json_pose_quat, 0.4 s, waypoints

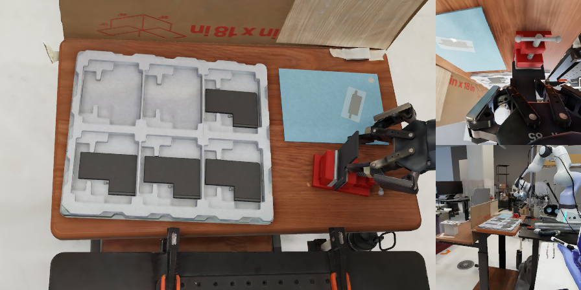R 455 -176 77, 16 73 -66, -98 20 -1, 43. Camera 148 200 851, 38 -19 -91, -9 -98 16
{"arm": {"position": [0.455, -0.176, 0.077], "rotation": [0.321, -0.576, 0.706, 0.258], "gripper": 0.043}}

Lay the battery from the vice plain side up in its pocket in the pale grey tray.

{"arm": {"position": [0.455, -0.176, 0.115], "rotation": [0.312, -0.578, 0.710, 0.254], "gripper": 0.004}}
